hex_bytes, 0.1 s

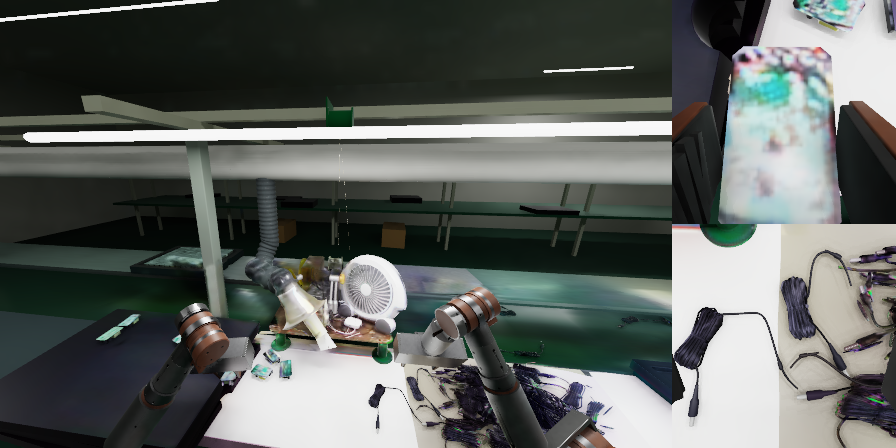R 221 509 500, 6 85 53, 99 0 -12, 72. L -284 537 496, -5 90 43, 100 1 10, 38. Base. Camera 692, 0 25 97, 100 0 0

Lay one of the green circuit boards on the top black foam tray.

8008008008008008000007E27627D27447639D5FFF800800800
